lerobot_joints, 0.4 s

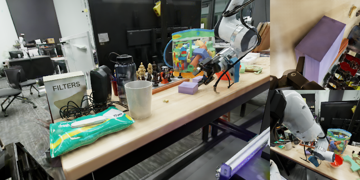R joints -21 -3 -13 -154 65 110 -81, 381 -11 56, 31 82 -49, -18 56 81, 83. Camera -64 609 271, 81 -49 -32, -54 -84 -8
{"j1.pos": -20.7, "j2.pos": -2.6, "j3.pos": -12.5, "j4.pos": -153.8, "j5.pos": 64.7, "j6.pos": 110.2, "j7.pos": -81.5, "grip.pos": 95}

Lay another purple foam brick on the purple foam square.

{"j1.pos": -20.7, "j2.pos": -8.0, "j3.pos": -13.2, "j4.pos": -152.8, "j5.pos": 60.1, "j6.pos": 113.3, "j7.pos": -70.8, "grip.pos": 94}
